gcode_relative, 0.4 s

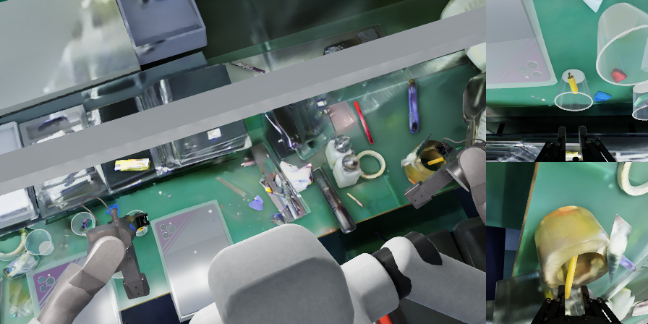R 199 -612 96, 34 -37 -87, 94 22 27, 20. L 417 134 99, 47 -19 -86, 26 96 -7, 17. Camera -58 94 1329, 36 -19 -92, -47 -88 0

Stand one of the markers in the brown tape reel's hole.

T1 G91 G1 X6.5 Y2.1 Z27.8 A0.0 B1.5 C3.3 S34.7
T2 G91 G1 X0.0 Y0.0 Z0.0 A0.0 B0.0 C0.0 S16.5
